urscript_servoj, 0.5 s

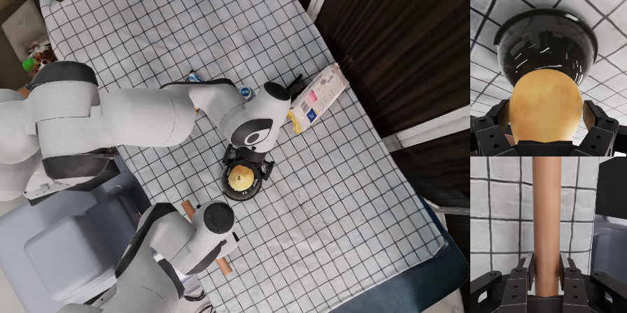R joints 43 -8 -25 -165 0 145 61, 273 -146 76, -23 -1 -97, -97 -4 23, 25. L joints -29 32 5 -109 -39 113 -81, 447 -78 82, -49 -38 -78, 61 -79 0, 71. Camera 394 -125 1347, 5 8 -100, 87 -50 0
servoj([0.7434, -0.1473, -0.4393, -2.8879, -0.0083, 2.5330, 1.0649]) # right
rq_move(181) # right
servoj([-0.5026, 0.5532, 0.0938, -1.8987, -0.6890, 1.9795, -1.4211]) # left
rq_move(41) # left

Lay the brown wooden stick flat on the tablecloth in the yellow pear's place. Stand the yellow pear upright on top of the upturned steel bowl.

servoj([0.8623, -0.0977, -0.3304, -2.8725, 0.1363, 2.5744, 1.1592]) # right
rq_move(254) # right
servoj([-0.4959, 0.5473, 0.0974, -1.8895, -0.6803, 1.9634, -1.4250]) # left
rq_move(0) # left
